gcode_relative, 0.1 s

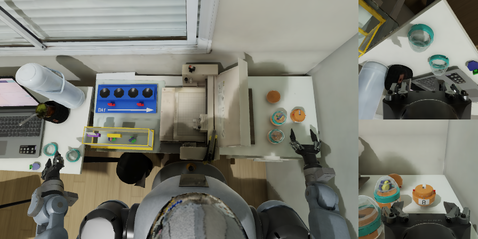R 313 -505 54, 94 -3 -34, -3 -100 0, 82. L 179 602 121, 62 49 -62, -71 68 -17, 48. Camera 145 9 1002, 22 5 -97, 1 -100 -5

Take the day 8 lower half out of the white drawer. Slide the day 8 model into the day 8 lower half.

T1 G91 G1 X2.8 Y-0.6 Z-1.1 A0.1 B-0.9 C-0.8 S81.4
T2 G91 G1 X-4.0 Y9.9 Z-2.1 A-1.0 B1.2 C3.7 S48.1
